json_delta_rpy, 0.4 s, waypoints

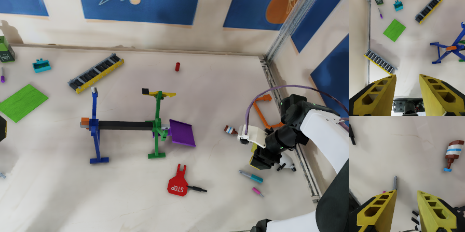R 248 -351 61, 2 21 -98, 90 -42 -7, 37. L 253 316 241, 47 0 -88, 0 -100 0, 42. Camera -1 -2 699, 53 -14 -84, -8 -99 12

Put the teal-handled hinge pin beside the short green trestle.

{"right": {"position": {"x": -37.3, "y": -12.6, "z": 3.5}, "rotation": {"roll": -10.4, "pitch": 2.1, "yaw": -3.7}, "grip": 0.41}, "left": {"position": {"x": -0.1, "y": -0.6, "z": 0.0}, "rotation": {"roll": 0.1, "pitch": 0.1, "yaw": 0.1}}}
